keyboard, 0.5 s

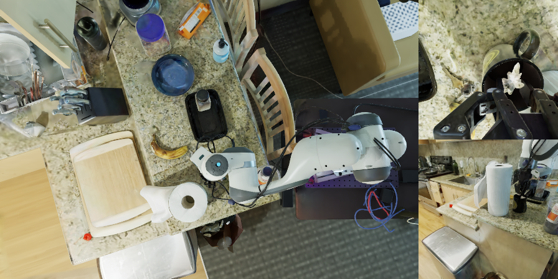R 11 1457 52, -5 100 -2, 3 -2 -100, 28. Camera 1557, 1 99 12, 100 -1 0

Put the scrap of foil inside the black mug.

> f16 x28
